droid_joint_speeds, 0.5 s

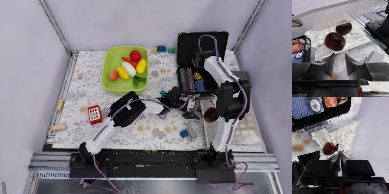R joints 9 113 95 -82 34 14, 315 -342 142, -4 -57 -82, -3 -82 57, 2. L joints -56 142 90 35 50 19, 238 -260 53, -29 -94 -18, -94 31 -13, 40. Camera -182 6 950, 51 2 -86, 1 -100 -2

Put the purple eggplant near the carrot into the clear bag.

[0.00, 0.00, 0.00, 0.00, 0.00, 0.00, 1.00, 0.00, 0.00, 0.00, 0.00, 0.00, 0.00, 0.56]
